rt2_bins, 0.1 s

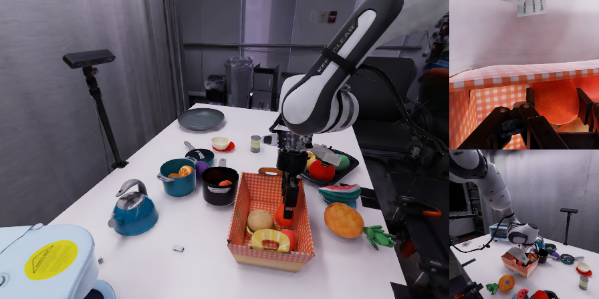R 507 23 61, -6 34 -94, -14 93 35, 47. Camera 518 512 525, 27 -81 -51, -95 -32 0

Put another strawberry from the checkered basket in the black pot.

0 128 126 144 128 128 128 236
